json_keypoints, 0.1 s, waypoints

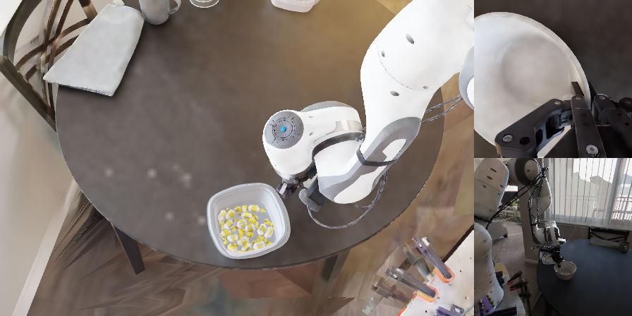R 481 67 49, 2 -31 -95, -8 95 -31, 8. Camera 163 580 1082, 38 -37 -85, -69 -72 0
{"arm": {"points": [478.4, 104.2, 162.9, 482.5, 53.7, 53.2, 480.2, 79.8, 44.6]}}

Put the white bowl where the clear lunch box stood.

{"arm": {"points": [479.0, 104.8, 165.2, 482.1, 57.4, 54.5, 480.6, 76.3, 48.2]}}
